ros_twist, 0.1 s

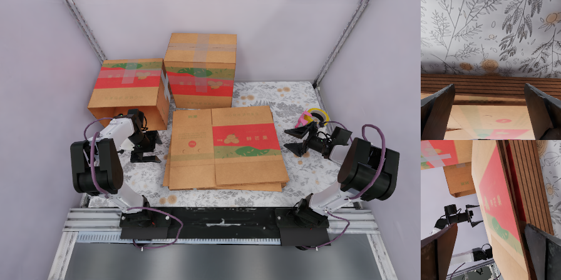R 318 -290 100, 67 67 -31, -22 -22 -95, 86. L 274 285 57, -1 -8 -100, 100 6 -1, 86. Camera -113 29 855, 49 2 -87, 0 -100 -2

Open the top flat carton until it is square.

right_twist: {linear: {x: -0.001, y: 0.041, z: 0.000}, angular: {x: -0.01, y: 0.03, z: 0.13}}
right_gripper: {position: 0.087}
left_twist: {linear: {x: 0.000, y: -0.007, z: 0.000}, angular: {x: 0.00, y: 0.00, z: 0.00}}
left_gripper: {position: 0.087}
